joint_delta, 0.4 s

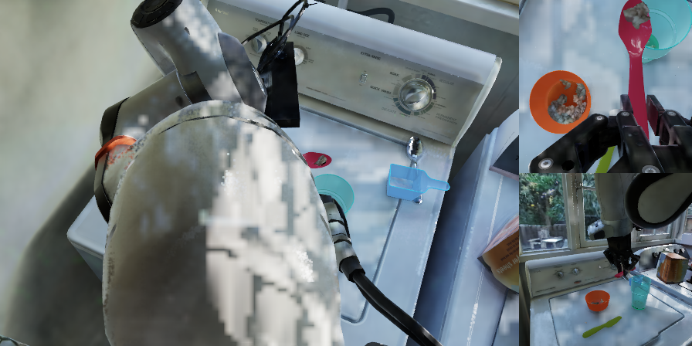R joints 42 -15 -6 -139 -30 124 -68, 424 205 215, 27 -28 -92, -84 -53 -9, 21. Camera 34 9 839, 48 25 -84, 52 -86 3

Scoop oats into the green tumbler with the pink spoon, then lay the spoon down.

R516393339449725511235480
